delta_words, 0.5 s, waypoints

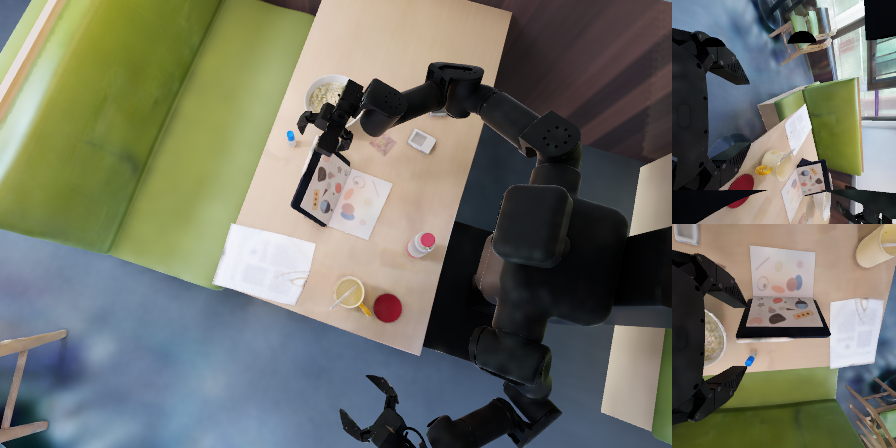R -49 1097 502, -28 96 0, -90 -26 36, 108. L 44 1150 -218, -63 57 52, 65 2 76, 108. Camera 1290, 0 98 22, 100 0 0

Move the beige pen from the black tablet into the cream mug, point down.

R left 3 away 24 tipaway 6 tipright 1
